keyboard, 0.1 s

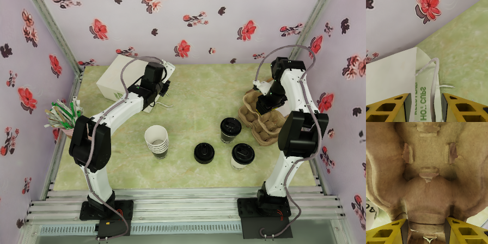R 341 804 531, -4 100 -1, 89 4 45, 34. L -99 758 669, 13 55 83, 83 40 -39, 30. Camera 965, 0 86 51, 100 0 0

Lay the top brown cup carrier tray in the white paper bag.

R> s1 x2 L> r1 s1 k1 e1
